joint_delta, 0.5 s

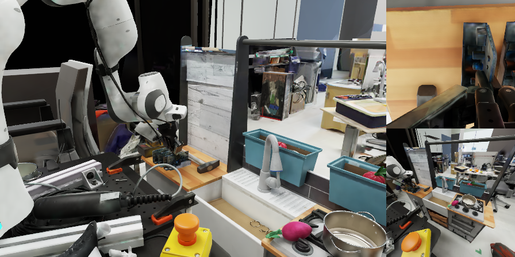R joints 42 57 -12 -109 0 180 34, 568 305 67, 30 2 -96, -5 100 0, 5. Camera 70 -558 512, 53 79 -31, 83 -56 0

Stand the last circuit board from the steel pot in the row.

R502542501538498510499495
